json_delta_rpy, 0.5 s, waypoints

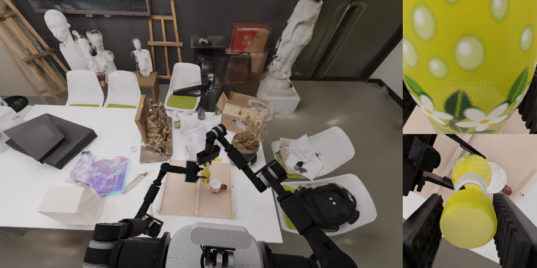R 540 41 378, 0 1 -100, 57 -82 -1, 30. L 539 49 241, 8 -96 -28, -100 -8 0, 53. Camera -55 58 1410, 63 3 -78, 8 -100 3

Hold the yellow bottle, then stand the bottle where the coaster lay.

{"right": {"position": {"x": -19.0, "y": 38.4, "z": 21.9}, "rotation": {"roll": 28.0, "pitch": 10.6, "yaw": -5.8}, "grip": 0.00}, "left": {"position": {"x": 12.5, "y": 59.3, "z": -40.8}, "rotation": {"roll": -0.4, "pitch": 0.0, "yaw": 0.2}, "grip": 0.17}}
